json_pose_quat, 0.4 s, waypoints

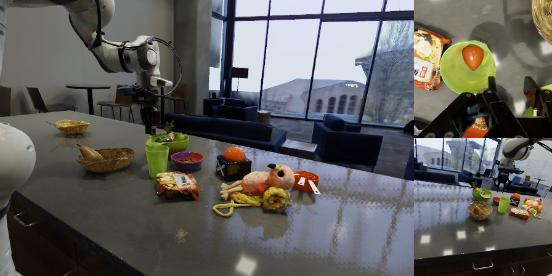R 602 113 163, -5 -7 -100, 45 89 -8, 40. Camera -123 -466 387, 88 41 -26, 43 -90 4
{"arm": {"position": [0.602, 0.113, 0.163], "rotation": [0.018, -0.233, -0.972, 0.038], "gripper": 0.040}}

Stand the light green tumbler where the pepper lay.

{"arm": {"position": [0.596, 0.104, 0.158], "rotation": [0.016, -0.221, -0.974, 0.057]}}
